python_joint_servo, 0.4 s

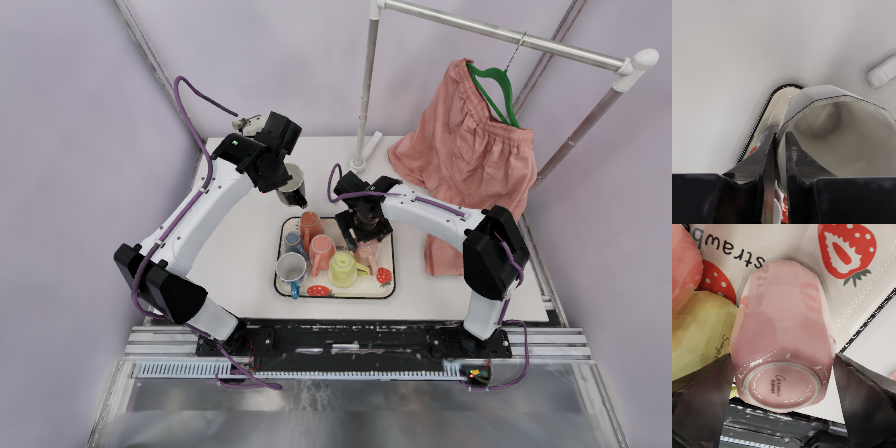R joints 46 107 85 -55 6 22, 255 -42 99, 20 9 -98, 41 -91 0, 75. L joints -29 92 97 -68 -33 -47, 342 195 265, 60 27 -75, 44 -90 2, 6. Camera -112 16 856, 49 3 -87, 1 -100 -3
right.servo_j([0.795, 1.875, 1.478, -0.966, 0.098, 0.381])
right.gripper.move(0.075)
left.servo_j([-0.514, 1.597, 1.696, -1.180, -0.575, -0.827])
left.gripper.move(0.006)

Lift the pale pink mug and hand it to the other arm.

right.servo_j([0.795, 1.867, 1.520, -1.005, 0.097, 0.381])
right.gripper.move(0.034)
left.gripper.move(0.000)
